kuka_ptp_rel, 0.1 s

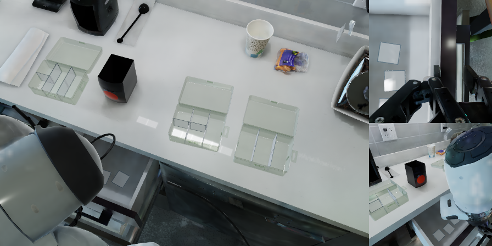R joints 23 3 20 -158 -18 141 -17, 232 178 -50, -11 -35 -93, -97 25 2, 33. Camera -1 -151 962, 45 4 -89, 9 -100 0

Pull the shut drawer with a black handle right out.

PTP_REL {A1 0.40, A2 -0.25, A3 0.36, A4 -0.34, A5 0.49, A6 0.07, A7 0.25}
GRIP(32.3)
